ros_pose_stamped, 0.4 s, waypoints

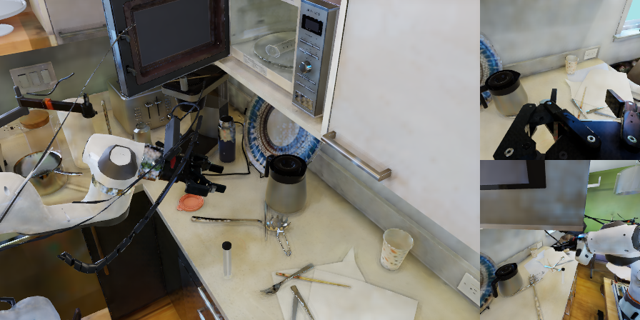R 514 153 356, 86 -35 -37, -37 -93 -1, 75. Camera 176 -581 1032, 37 70 -60, 88 -47 0
pose: {position: {x: 0.5139, y: 0.1533, z: 0.3564}, orientation: {x: 0.812, y: -0.160, z: 0.552, w: 0.105}}
gripper: {position: 0.0748}

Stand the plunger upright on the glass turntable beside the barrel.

pose: {position: {x: 0.4787, y: 0.1496, z: 0.3178}, orientation: {x: 0.795, y: -0.166, z: 0.570, w: 0.120}}
gripper: {position: 0.0745}
